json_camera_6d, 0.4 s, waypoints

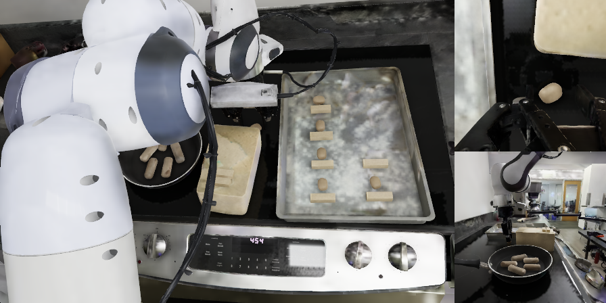R 61 -64 1087, 16 66 73, -98 1 21, 52. Camera 872, -17 -58 -80
{"arm": {"position": [0.061, -0.064, 1.087], "rotation": [-0.130, 0.751, -0.647, -0.978, 0.008, 0.207], "gripper": 0.052}}

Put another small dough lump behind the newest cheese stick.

{"arm": {"position": [0.065, -0.060, 1.097], "rotation": [-0.102, 0.762, -0.639, -0.981, 0.028, 0.191], "gripper": 0.053}}
